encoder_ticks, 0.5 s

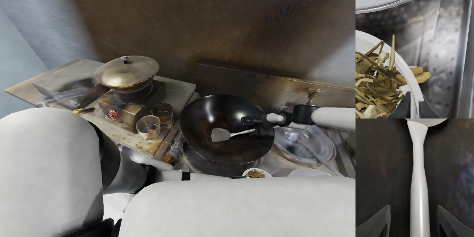R joints -41 73 -63 -100 1 9 -35, 463 -307 137, 26 22 -94, 96 -6 26, 39. L joints -15 0 -94 -96 -5 53 -17, 164 -264 75, -10 -56 -82, -95 29 -9, 6. Torso joints 689. Base. Camera 65 55 678, 68 0 -73, -3 -100 -3
1586,2875,1327,909,2063,2145,1646,39,1876,2049,976,958,1990,2654,1855,6,689,0,0,2048

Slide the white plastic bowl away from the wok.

1563,3009,1353,776,2098,2146,1621,40,1878,2046,978,956,1988,2649,1857,0,689,0,0,2048
